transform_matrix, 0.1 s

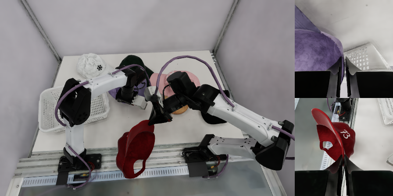R 85 -37 246, -24 87 -43, 97 18 -17, 3. L 299 109 88, 9 15 -98, -91 41 -2, 5. Camera -190 -9 841, 55 -3 -84, -7 -100 0
right matrix: 0.066 0.969 -0.239 0.085 0.457 0.184 0.870 -0.037 0.887 -0.167 -0.430 0.246; gripper: 0.003
left matrix: -0.398 -0.913 0.088 0.299 -0.900 0.408 0.154 0.109 -0.176 -0.018 -0.984 0.088; gripper: 0.005

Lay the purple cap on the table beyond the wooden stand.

right matrix: 0.066 0.968 -0.241 0.085 0.455 0.186 0.871 -0.037 0.888 -0.167 -0.429 0.246; gripper: 0.000
left matrix: -0.388 -0.916 0.104 0.297 -0.909 0.399 0.121 0.115 -0.153 -0.048 -0.987 0.142; gripper: 0.000
